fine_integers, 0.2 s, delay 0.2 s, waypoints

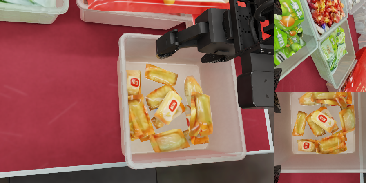R 323 -72 211, 0 4 -100, 3 100 4, 92. L 271 541 223, 70 -44 -57, -52 -85 1, 92. Camera 157 198 699, 19 -33 -92, -7 -94 33
32288,-7233,21077,-457,-31405,-693,9240,27088,54118,22298,24772,-6948,12955,9240

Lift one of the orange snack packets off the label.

31977,-8285,20372,-30,-31412,-62,9240,27088,54118,22298,24772,-6948,12955,9240
